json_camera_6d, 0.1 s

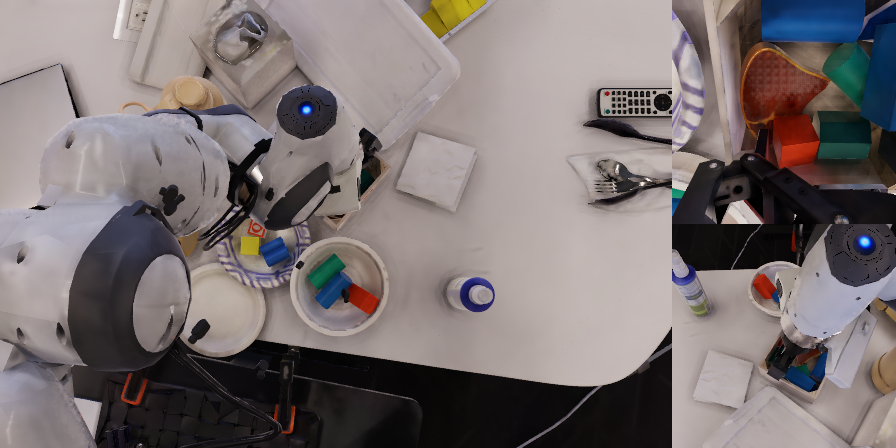R 22 -62 1147, 15 20 97, 64 -77 6, 84. Camera 1177, 0 -8 -100
{"arm": {"position": [0.022, -0.062, 1.147], "rotation": [-0.755, -0.609, 0.243, 0.638, -0.768, 0.056], "gripper": 0.084}}

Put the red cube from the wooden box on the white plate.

{"arm": {"position": [0.022, -0.062, 1.147], "rotation": [-0.754, -0.610, 0.243, 0.639, -0.768, 0.056], "gripper": 0.045}}
